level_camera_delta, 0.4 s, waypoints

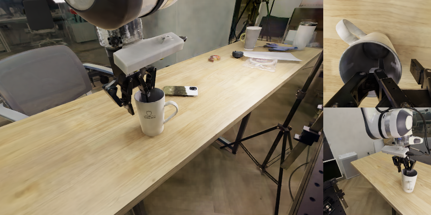R -75 243 349, 5 100 4, -73 7 -68, 42. Camera 351, -3 58 81, 100 5 0

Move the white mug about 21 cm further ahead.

R499506501500500500479
